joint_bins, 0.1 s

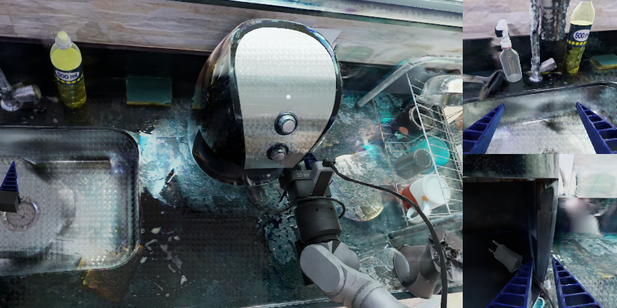R joints -9 -71 42 -92 82 36 64, 490 -433 66, 100 1 -10, 1 -100 0, 30. L joints 12 11 -1 -133 16 39 94, 438 214 103, 95 -15 -28, -16 -99 1, 103. Camera 146 -19 866, 36 -28 -89, -11 -96 26

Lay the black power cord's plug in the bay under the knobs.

139 116 127 115 125 133 129 90 128 128 128 128 128 128 128 255
